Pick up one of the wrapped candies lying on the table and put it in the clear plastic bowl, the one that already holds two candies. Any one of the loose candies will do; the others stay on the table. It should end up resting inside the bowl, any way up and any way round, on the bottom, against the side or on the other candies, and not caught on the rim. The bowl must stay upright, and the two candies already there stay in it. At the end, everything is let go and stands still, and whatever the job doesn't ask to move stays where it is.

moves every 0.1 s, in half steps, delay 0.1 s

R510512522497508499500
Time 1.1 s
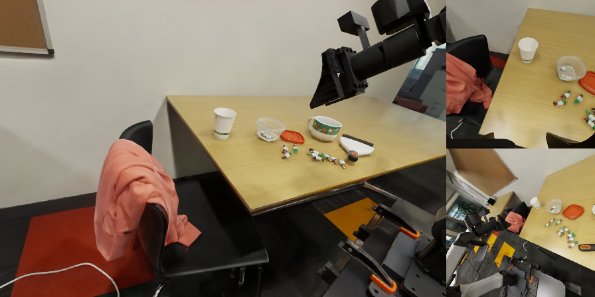C530 R564536377450565558576500565074

R519526542495516498500
R529540564492524498492
R529556576489526497492
R528562574486528496500
R528560574489528497500
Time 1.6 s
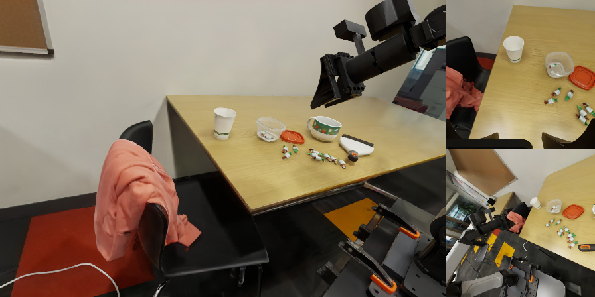C530 R570541388459567562584501554068

R528558574489528497495
R529554576490530499500
R531554579490532499494
R531554579492532498500
R530552577492532498500
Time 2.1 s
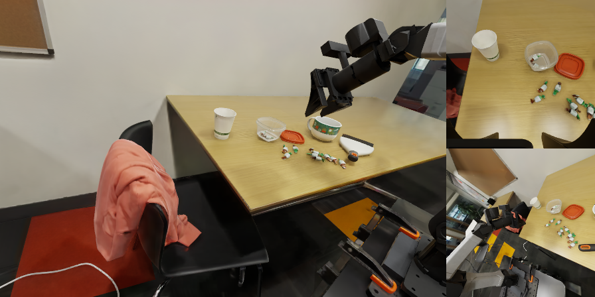C530 R576551402471572563592503539056

R531556576491532496500
R533558575491532496500
R533558575491532496500
R534564573489532497493
R536566572489534497493
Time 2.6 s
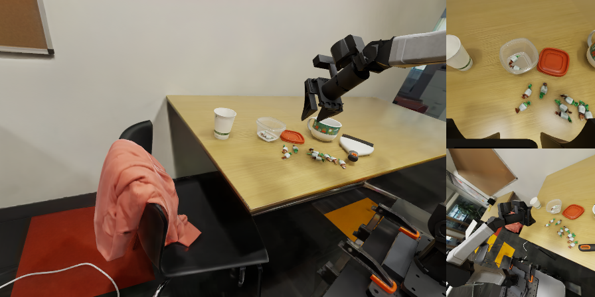C530 R582560416484576563598503521055

R535566570489534497500
R535570567489534497500
R533574564489534497495
R532574558488532495500
R526560538491524496500
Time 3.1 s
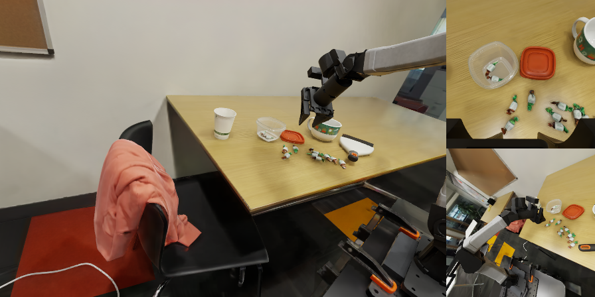C530 R587572431498579561600502501046

R522556527491522496500
R519554517491520496500
R516554521491518496500
R518556515489518497500
R519554510488516495500
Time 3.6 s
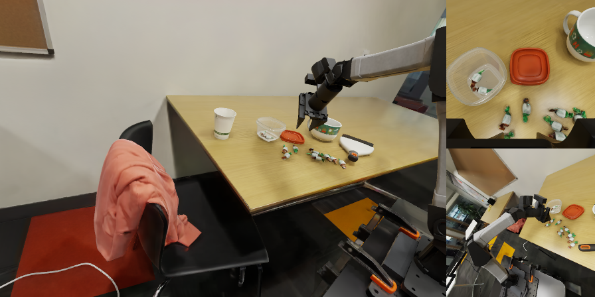C530 R589577436503580560600502493046

R519550505489514497500
R517546502489512497500
R516546500488512495500
R514546501488512495500
R515548498488510495500
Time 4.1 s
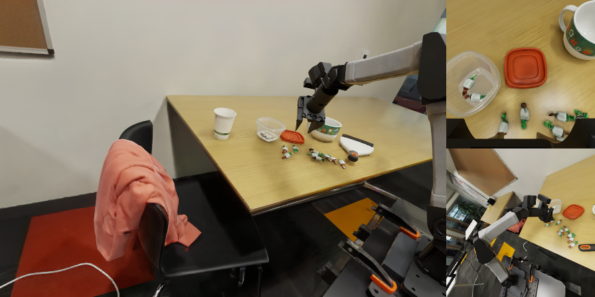C530 R590580439506580560599502488046

R516544491488508495500
R514540488488506495500
R514536488488506495500
R514536488488506495500
R514536488488506495500
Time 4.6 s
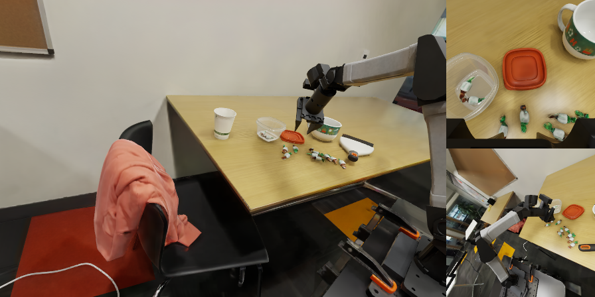C530 R590581440507580559599502486046

R513536486488506495500
R511534487489504497500
R508524489492502498500
R504510495
hold
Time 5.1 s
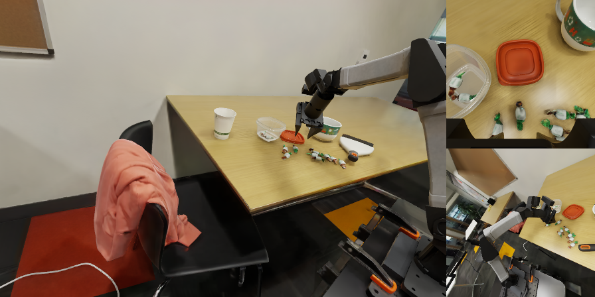C530 R592585438510583555599499484046

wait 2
R501524511502494499500
R504546519502490499500
R505550520502488499500
R504558519500488500500
R501554513499486503500
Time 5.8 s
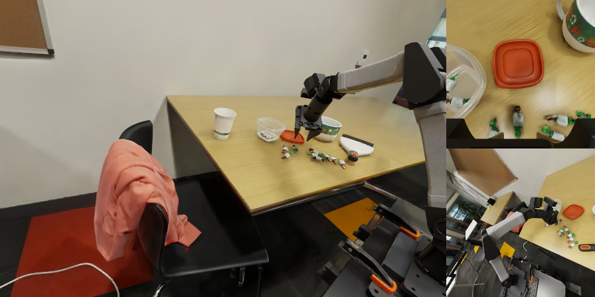C530 R593591440510583555599498485046

R494546515502486503500
R492542511502486503500
R491538509501488502500
R492534507501490502500
R491530505499490503500
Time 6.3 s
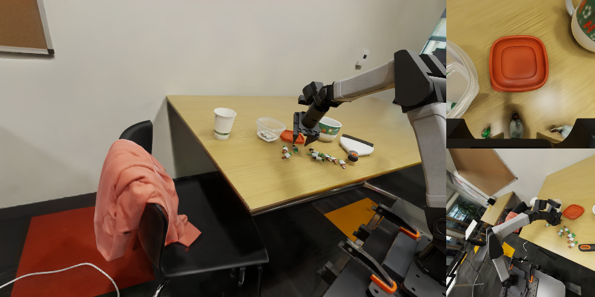C530 R594597443508583555599498489046

R494528506499492503500
R494528506499492503500
R494526506501494502500
R492518507502494503500
R492510507502494503500
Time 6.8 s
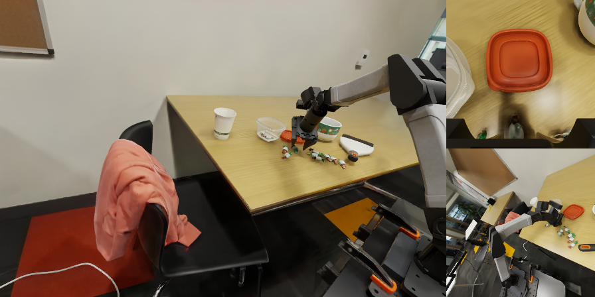C530 R594601443508584554599498490046

R491506505502494503500
R493506504502494503500
R493506504502494503495
R493506504502494503495
R494508501501494502490
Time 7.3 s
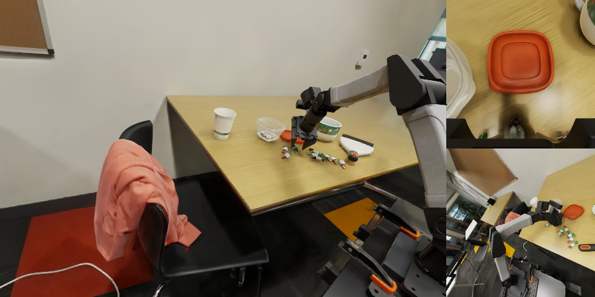C530 R593601444506583556600499491037

R496510497500496500490
R499510494497498499490
R499508494497500499490
R500504496497500499490
R500502496498500501490
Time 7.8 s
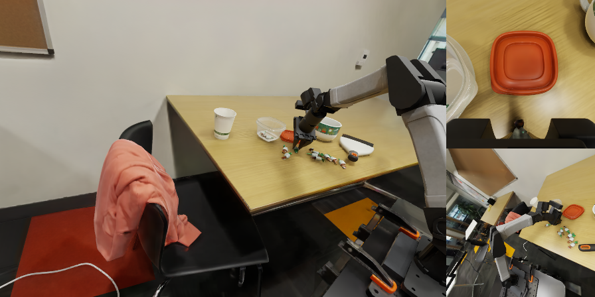C530 R593602444505583556600499492017

R500500496497500499492
R500500496499500498495
R500500496499500498492
R501500497499500498495
R503500496499500498495
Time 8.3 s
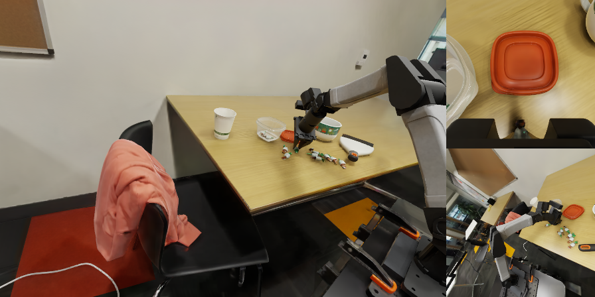C530 R593602444505583556600500492016

R501500497499500498505
R503500496
R501500497
R503500496
R503502496
R503500498
R503500496
R503500496
hold
R503500498
R503500498
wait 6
R499476498
R499452498
R491414505505492502500
R481376520512482505500
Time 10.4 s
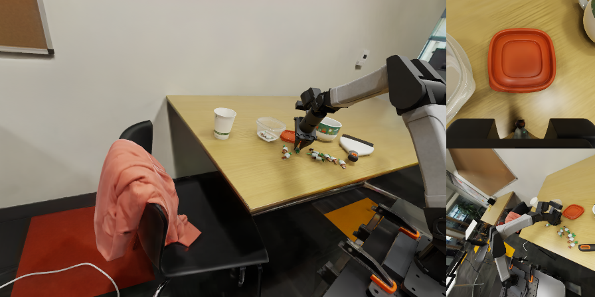C530 R594602441507585552600496492016

R457346547523476508500
R455352562529478511500
R457376558530484513500
R444384552527480512500
R427402557523478512500
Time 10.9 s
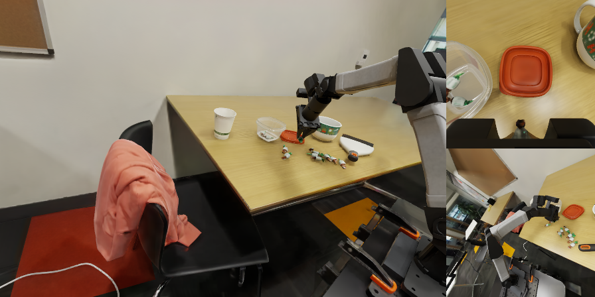C530 R593589445504583556600495501016

R408406570526474513500
R401424574526476513500
R424464549515480510500
R439496534507484508500
R449504528506486506500
